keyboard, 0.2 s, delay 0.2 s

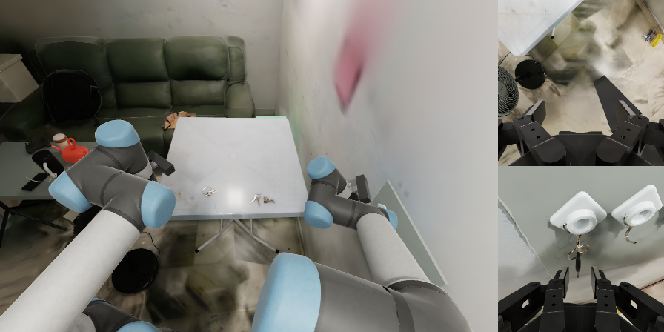R 395 709 421, 65 75 -13, -19 -1 -98, 28. L -281 602 390, -1 100 1, 79 1 -61, 85. Camera 975, 0 73 68, 100 -1 0

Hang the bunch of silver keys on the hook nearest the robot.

R> a13 r15 w3 z32
